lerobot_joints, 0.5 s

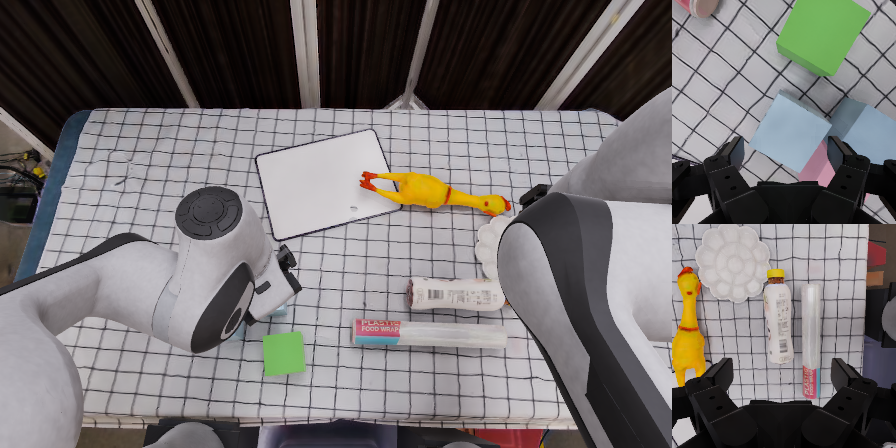R joints 0 -40 1 -152 0 112 46, 331 -248 309, -1 0 -100, -100 2 1, 85. L joints -19 -19 0 -168 -3 148 77, 309 134 121, -2 -2 -100, -65 76 0, 73. Camera 159 1 833, 37 1 -93, 6 -100 1
{"right_j1.pos": -0.1, "right_j2.pos": -40.4, "right_j3.pos": 0.8, "right_j4.pos": -152.4, "right_j5.pos": 0.4, "right_j6.pos": 111.6, "right_j7.pos": 46.0, "right_grip.pos": 100, "left_j1.pos": -19.5, "left_j2.pos": -18.8, "left_j3.pos": -0.4, "left_j4.pos": -167.7, "left_j5.pos": -3.3, "left_j6.pos": 148.0, "left_j7.pos": 77.4, "left_grip.pos": 86}

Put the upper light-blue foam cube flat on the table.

{"right_j1.pos": -0.1, "right_j2.pos": -40.4, "right_j3.pos": 0.8, "right_j4.pos": -152.4, "right_j5.pos": 0.4, "right_j6.pos": 111.6, "right_j7.pos": 46.0, "right_grip.pos": 100, "left_j1.pos": -16.0, "left_j2.pos": -17.2, "left_j3.pos": -4.6, "left_j4.pos": -168.3, "left_j5.pos": -5.1, "left_j6.pos": 150.8, "left_j7.pos": 58.1, "left_grip.pos": 100}
